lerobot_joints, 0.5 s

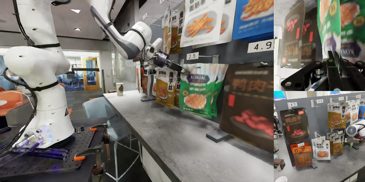R joints -6 -2 8 -135 -105 150 124, 625 -36 270, 74 -46 -50, 53 85 -1, 9. Camera 316 -531 291, 13 97 -19, 99 -14 -3
{"j1.pos": -5.8, "j2.pos": -2.2, "j3.pos": 7.7, "j4.pos": -134.6, "j5.pos": -104.8, "j6.pos": 149.9, "j7.pos": 124.2, "grip.pos": 10}

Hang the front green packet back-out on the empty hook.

{"j1.pos": -6.5, "j2.pos": -12.0, "j3.pos": 6.1, "j4.pos": -144.3, "j5.pos": -106.6, "j6.pos": 152.3, "j7.pos": 125.5, "grip.pos": 10}
